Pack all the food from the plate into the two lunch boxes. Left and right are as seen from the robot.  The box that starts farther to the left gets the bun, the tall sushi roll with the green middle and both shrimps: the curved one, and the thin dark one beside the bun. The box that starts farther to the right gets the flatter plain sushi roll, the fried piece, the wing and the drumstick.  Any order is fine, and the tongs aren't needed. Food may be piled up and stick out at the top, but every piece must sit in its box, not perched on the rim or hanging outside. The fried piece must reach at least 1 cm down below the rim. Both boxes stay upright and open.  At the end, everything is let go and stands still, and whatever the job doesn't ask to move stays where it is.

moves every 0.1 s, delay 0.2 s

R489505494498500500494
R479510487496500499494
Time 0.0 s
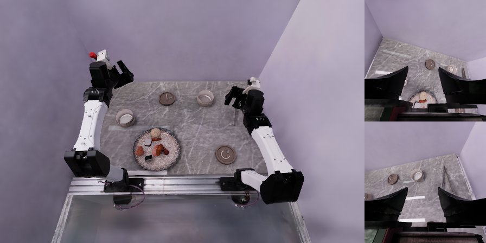C558 R571668401499529596598520495088 L431652413504535594593463509089

R469515481494501499487
R468517476494503498487
R476513478495506498487
R479513478495507498487
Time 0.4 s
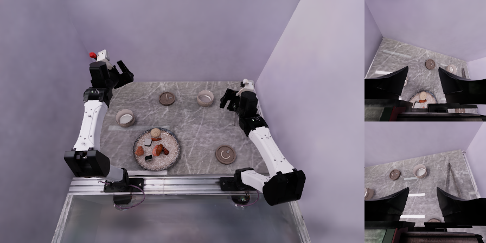C558 R562672397494534594598519499077 L431652413504535594593463509089

R480514478494509498487
R479515478494509498488
R478517477494509497493
R478517479493509497500
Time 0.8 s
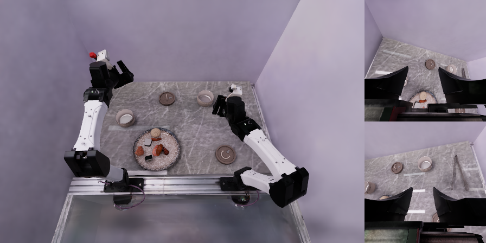C558 R551676390494539592598517499058 L431652413504535594593463509089

R477518480493509497500
R488510487496509498500
R487504488497509498500
R484501488498510499500
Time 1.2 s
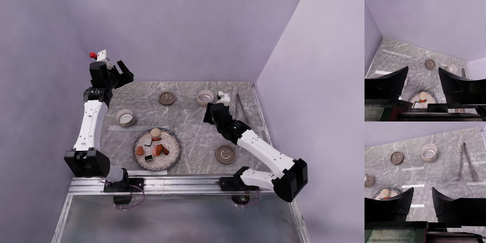C558 R540684382495548588599514498054 L431652413504535594593463509089

R475503485497509499500
R481503487498507498500
R484505487498508498500
R484504486498509498500
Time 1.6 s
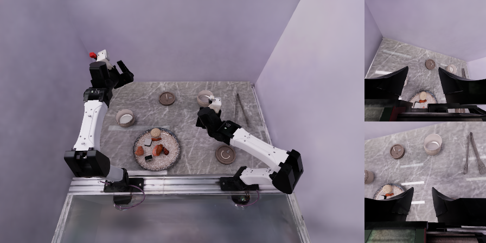C558 R531688376497553585599513495054 L431652413504535594593463509089

R476505484497508498500
R481504487498507498500
R484505487498508497500
R484505487498508497500
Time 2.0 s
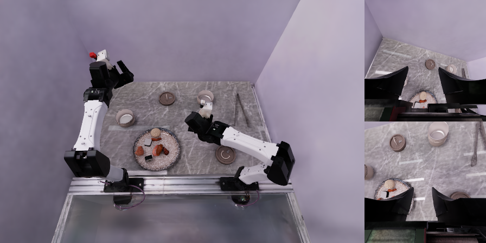C558 R520693370499559581599511493054 L431652413504535594593463509089

R476505484498507497500
R471509480497506497500
R473510480497507496500
R476509482497507496500
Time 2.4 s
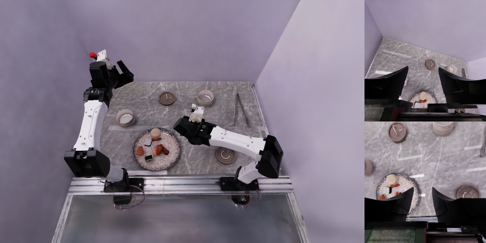C558 R513696365501563577599510490054 L431652413504535594593463509089

R477508483498507496500
R477508482497507496500
R478508483497506496500
R476509481496505496500
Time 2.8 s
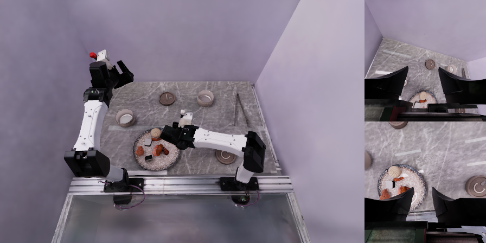C558 R502701358504568573599507487054 L431652413504535594593463509089

R476511479495505496500
R479510480495504496500
R480510480495504496500
R484509481495503495500
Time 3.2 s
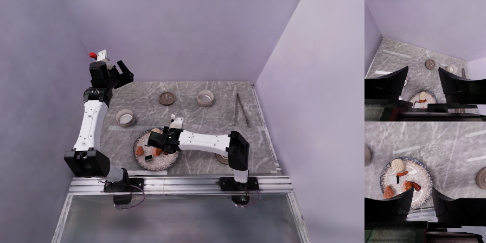C558 R491705352507572569598506483054 L431652413504535594593463509089

R486507483496503495500
R493504488497502495500
R498504489498502495500
R499502491498502495500
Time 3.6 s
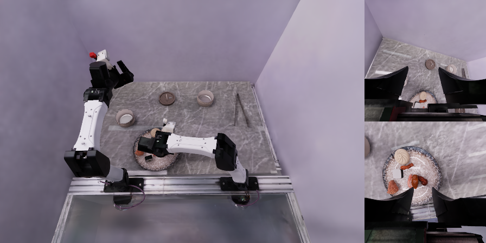C558 R482709347508575565598505481054 L431652413504535594593463509089

R497501492499502496500
R497502492499501495500
R501502493499501495500
R502501494499501495500
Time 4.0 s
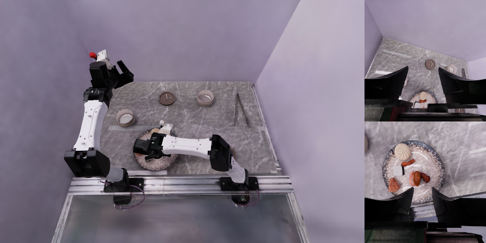C558 R479711345510577563598504480054 L431652413504535594593463509089

R501500494499501495500
R500500494499500495500
R500501494500500495500
R504501495500500495500
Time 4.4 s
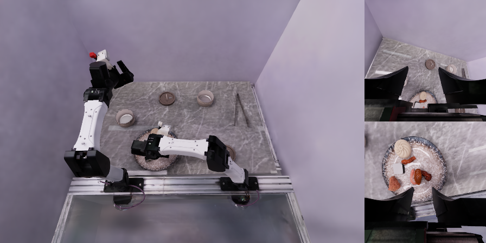C558 R476712343510578562598504479054 L431652413504535594593463509089

R506499497500500495500
R507498498501500496500
R507497499501500496500
R507498499501500496500
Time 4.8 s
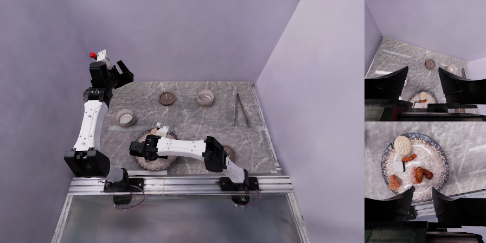C558 R475713342511579561598503479054 L431652413504535594593463509089

R507498499501500496500
R506498499501500496500
R504498500501500497500
R502499500
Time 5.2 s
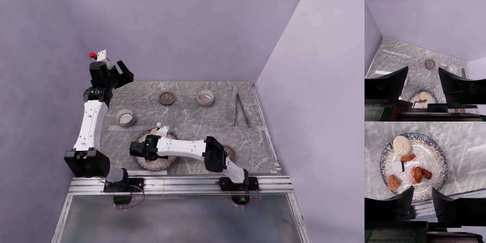C558 R476712342512579561598501479054 L431652413504535594593463509089

R502500501
R501499502
R500499502
R500499503
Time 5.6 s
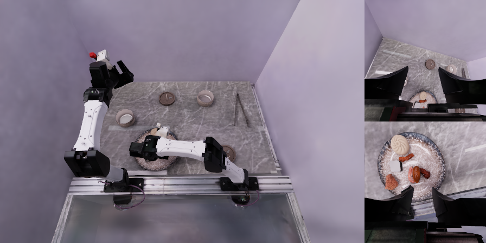C558 R477712341514579560598499479054 L431652413504535594593463509089

R499499503
R499499502
R499499502
hold
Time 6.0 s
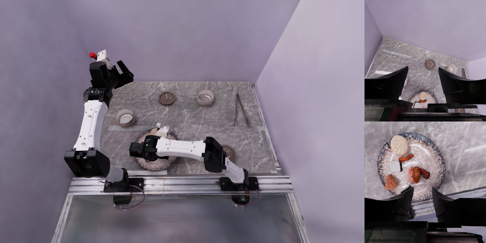C558 R477712341514578561598499479054 L431652413504535594593463509089

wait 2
R496506507499500501500
R492511514497501501500
R488521520495501502500
R486529524492501502500
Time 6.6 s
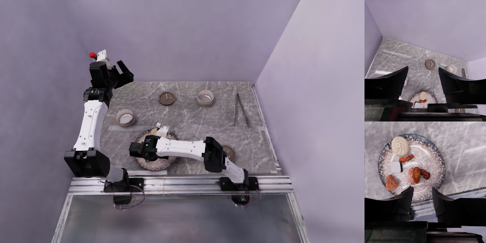C558 R477712342514578561598499479054 L431652413504535594593463509089

R489534521489500502500
R489535514487499503500
R489531504487498505500
R490528497488498505500
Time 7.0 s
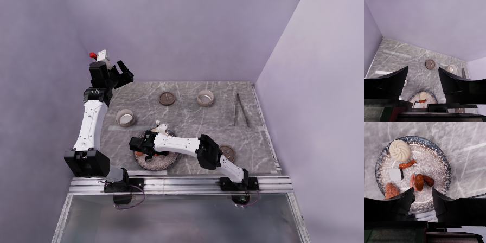C558 R475721350517580558597497476054 L431652413504535594593463509089

R494525494489498504500
R497524494490498502500
R499519495492498501494
R500514496493499501494
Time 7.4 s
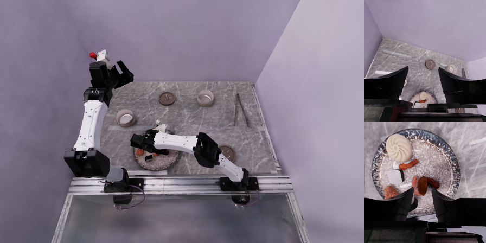C558 R472726351513584553597499476054 L431652413504535594593463509089

R501511496494499501487
R502509496494499500487
R503509496494499500487
R503508496494499500487
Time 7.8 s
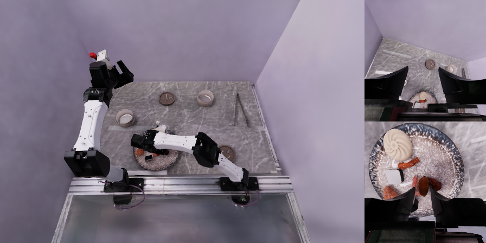C558 R472729350512585551597500477042 L431652413504535594593463509089

R503507497495499500487
R501503498497499500487
R501494497501499499487
R501486498505500499494
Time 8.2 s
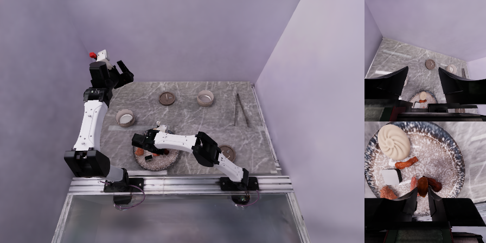C558 R472730350512586549597499477030 L431652413504535594593463509089

R503471497511500497494 L503506494498502501494
R504456498517501496494 L506512488497504502494
R504456500517501497504 L506511488497504502487
R507448501520501497500 L508511484496505502487
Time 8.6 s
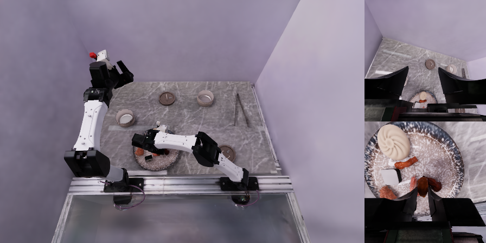C558 R473728350514585551597497478030 L431653412504536593593464510083

R515446504522501496500 L511506482498507503487
R518439506524501497500 L513507479497508503493
R521436516523498500500 L517514473495510504500
R525435525521496502500 L521518470494512505500
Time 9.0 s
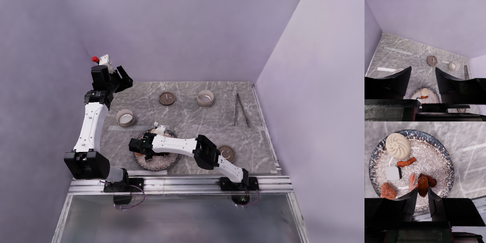C558 R475723348518578559597494479030 L431658409505541591593465510069

R531444535517494503500 L525525465492513506500
R528453543514493504500 L527528463491514506500
R517465537512494504500 L521520473494512504500
R512471539510493504500 L519518474494511504500
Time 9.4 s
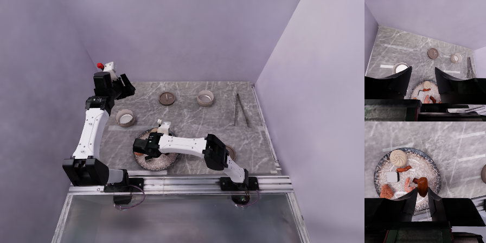C558 R483712351517571568598494483030 L435664401510547588595469505067

R511475538509491504500 L518519475494511505500
R512476534508491503500 L518519475494510504500
R514472538507491505500 L519519473494511505500
R512471541506490507500 L517518474495510504500
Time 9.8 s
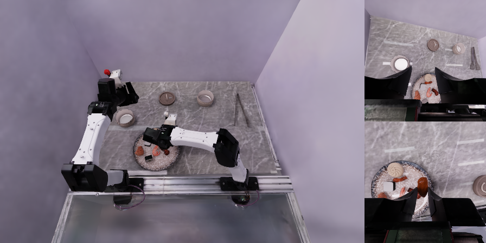C558 R491710362513569571599493488030 L439671394515554583596473500067

R514476540504489506500 L518519473495510505500
R514477541503488506500 L517520473494510505500
R512477542503487506500 L516520474494510505500
R512478541503487506500 L514520475494509505500
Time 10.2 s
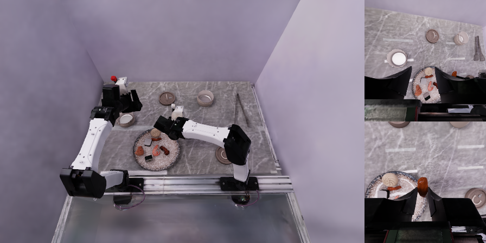C558 R499709373509569572600494494030 L444677387519559578597476494067

R505477532504489506500 L511516480495507505500
R505477532504489506500 L511515480495507505500
R506476533504488506500 L511516479496506505500
R512477537504487505500 L512520476495507506500
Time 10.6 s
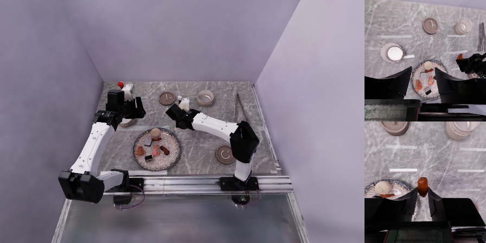C558 R507709386502572570600494503030 L448682380523565573597479487067

R510476532505490505500 L509516479496506505500
R510475533505490505500 L509515480496506505500
R508475534505488506500 L508516480495506505500
R510474538505487506500 L511520476494507506500
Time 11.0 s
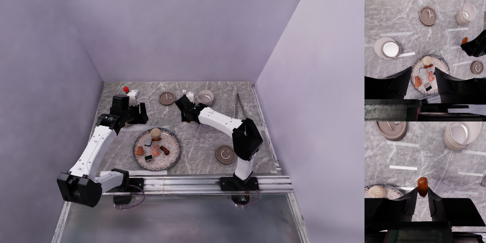C558 R513709395497574567599494510030 L451687375524568569597482484067

R507474535506490506500 L509516480495506505500
R507473538506490505500 L508516480496505505500
R503473540506488505500 L508517479496505506500
R505475546505487505500 L510520476495506506500
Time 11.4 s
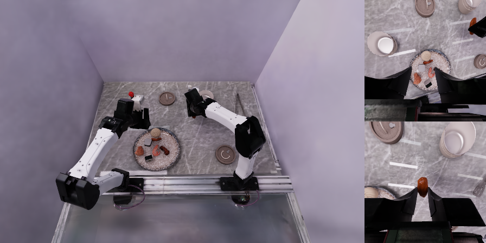C558 R522709403491576564598496518030 L454692370525573564597485479067

R504481539505490504500 L508516480495505505500
R509484539504490503500 L507516481495504505500
R508485537503489502500 L507517480495504505500
R510483543504487502500 L509520476494505506500
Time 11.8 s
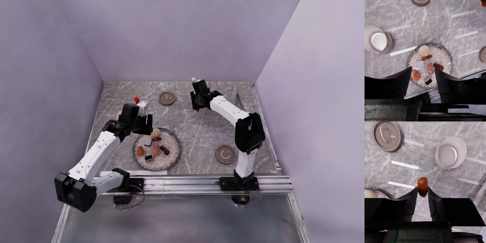C558 R527707414485576563597498526030 L457697364525576559596489474067

R508484535504490502500 L507516479495503504500
R512488534503490501500 L506516479495502505500
R512490534502489501500 L507518478495502505500
R511490538502488501500 L508520476495503506500
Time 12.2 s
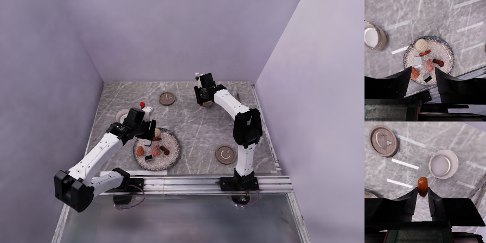C558 R531707423480576562594499533030 L460702359525580555595491469067

R514493538502489501500 L508520476494503506500
R514494532502490501500 L505517479495502505500
R510494527502490501500 L504515482496501505500
R502491518502492501500 L501512487496500504500
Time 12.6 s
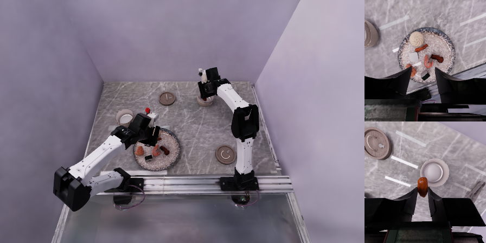C558 R537708434475577559592499540030 L463707353524583550593494465067

R499489517503493501500 L501511487496500504500
R498489515503494501500 L501511488496500504500
R499489517503494502500 L502513486496501505500
R502490516503496502500 L501514486496501505500
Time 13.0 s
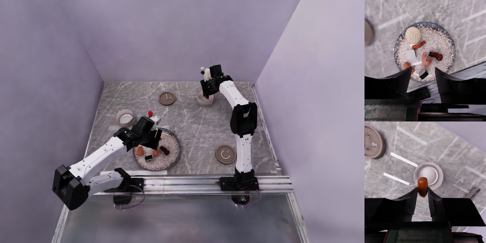C558 R541710439472578556589499546030 L464709350523585548593495463067

R501490512503497502500 L499511489497500504500
R500489510503497502500 L499510491497500504500
R497487510504497502500 L499509491497500504500
R497487513504497502500 L500510489497501504500
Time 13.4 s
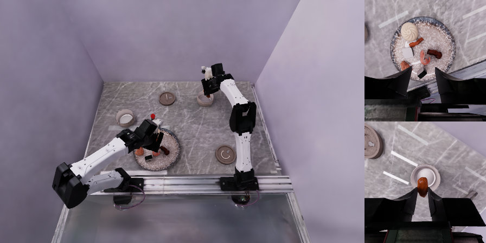C558 R543711442471579554588500548030 L466711348522586546592497462067

R498489513504497502500 L500511488496501504500
R498489512504498502500 L499510490497500504500
R497489508504498502500 L498508493497500503500
R496487507504499502500 L497506494498499503500
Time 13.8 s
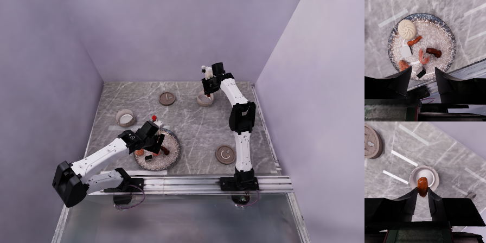C558 R543712443470579553587500550030 L467713346522587545592497460067

R495485507505499502500 L497505495498499503500
R495485508505499502500 L497505495498499503500
R495485507504499502500 L497505495498500503500
R495485507504499502500 L497504496498500503500
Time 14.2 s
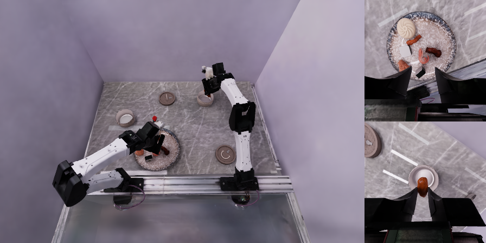C558 R544712444470579553586500550030 L467713346521587544592498461067

R496488506504499501500 L497503497
R497497502 L498502498
R498502500
R498502500
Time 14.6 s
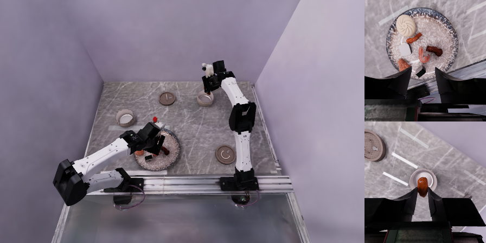C558 R543708446468577556586499551030 L466715345519588543592499461067

R499502500
R499502500
R500502500
R500502500
R501502500
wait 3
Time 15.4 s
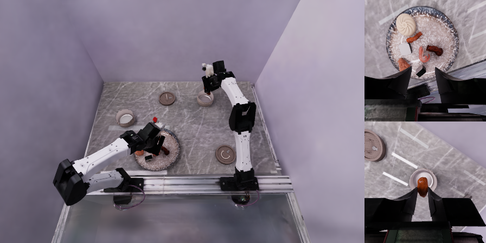C558 R543709446468577556586499551030 L466715344519588543592500461067

hold
hold
R498507504 L502507503500501499500
R496516508499501500500 L504514506500502500500
R495529509498501499500 L505525508501503499500
